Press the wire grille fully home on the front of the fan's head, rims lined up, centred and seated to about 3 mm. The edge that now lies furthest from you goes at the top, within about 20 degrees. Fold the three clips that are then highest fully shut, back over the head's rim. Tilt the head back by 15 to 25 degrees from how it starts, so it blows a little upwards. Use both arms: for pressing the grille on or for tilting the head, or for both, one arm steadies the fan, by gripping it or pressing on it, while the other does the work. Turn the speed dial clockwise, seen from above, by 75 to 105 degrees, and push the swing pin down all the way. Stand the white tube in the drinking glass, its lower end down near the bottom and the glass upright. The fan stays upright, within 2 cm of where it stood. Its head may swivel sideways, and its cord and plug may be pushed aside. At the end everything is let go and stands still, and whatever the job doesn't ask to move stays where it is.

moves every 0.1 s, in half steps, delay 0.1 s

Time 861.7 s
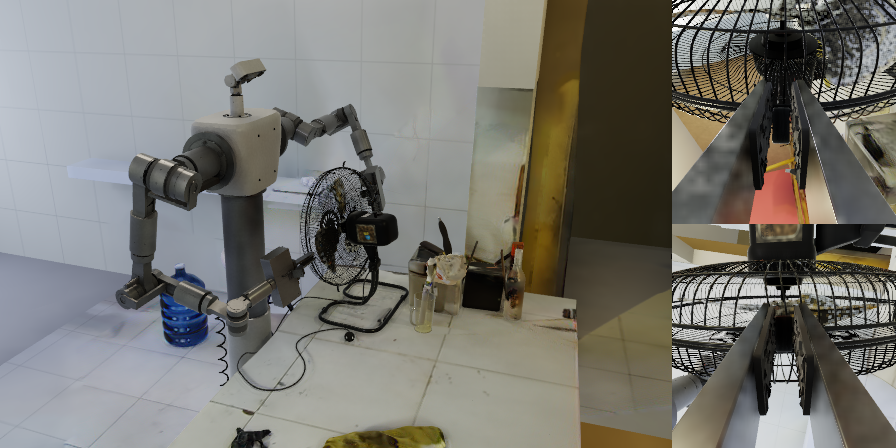C520 R481678694564482574523597504009e359688666 L533662782480508402522597504010e515600904

R502498499 L499498503
R504496500 L499494503
L500496500
hold
hold
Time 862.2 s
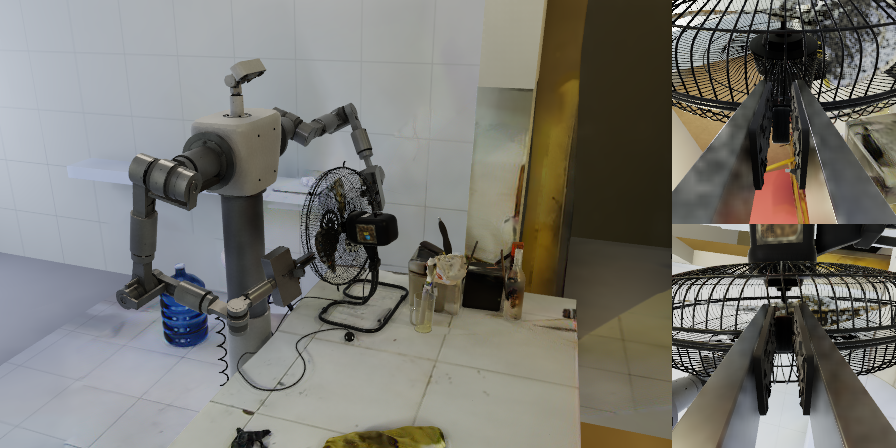C520 R481678694565482574523597504009e359688666 L533662783480508402522598504010e515599903

hold
hold
R501500497 L499500498
R503502497 L501500497501500502491
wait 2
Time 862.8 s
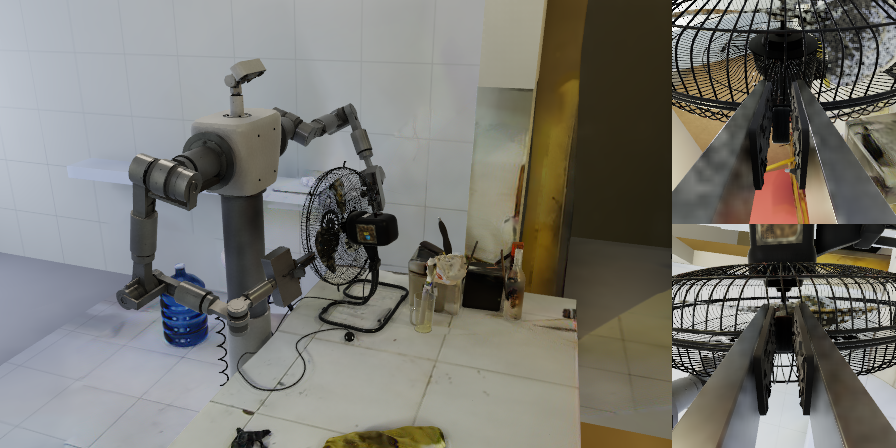C520 R482678693565482574523597504009e359689665 L533662782480508402522598504010e515600904

hold
hold
R502498499 L501498497
R502496499502500499492 L502496499
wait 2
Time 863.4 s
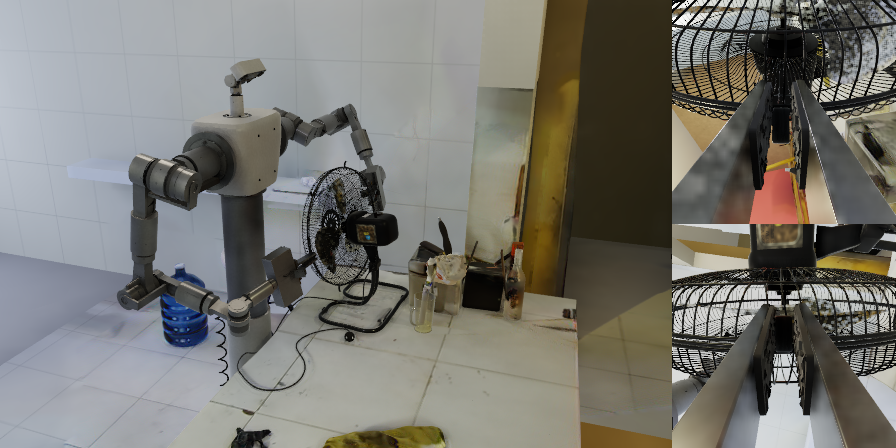C520 R482678693565481574523597505009e360689665 L534661782480508402522598504010e514600904

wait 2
R501500502 L501498497e493514505
R503500501497498499492 L505498496501502502491e491520505
hold
L503496497
